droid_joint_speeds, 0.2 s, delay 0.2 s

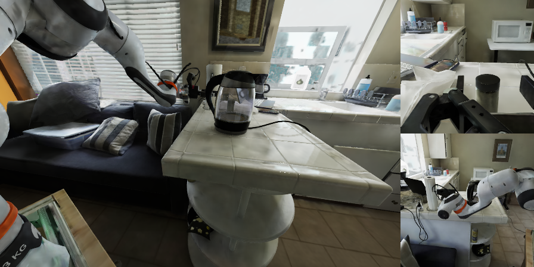R joints 43 51 -33 -80 -74 116 -54, 805 34 125, 52 -85 -4, -85 -52 -1, 69. Camera 116 -319 228, 75 51 -43, 57 -82 3

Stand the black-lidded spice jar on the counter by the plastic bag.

[0.00, 0.00, 0.00, 0.00, 0.00, 0.00, 0.00, 0.21]
